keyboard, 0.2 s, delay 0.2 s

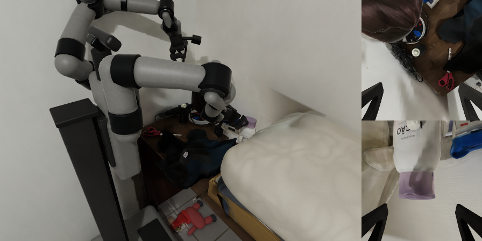R 281 563 835, 77 50 40, -45 -1 89, 78. L 9 349 1018, 26 95 16, -12 19 -97, 89. Camera 763, 0 56 83, 100 0 0

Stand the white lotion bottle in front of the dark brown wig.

R> d4 f2
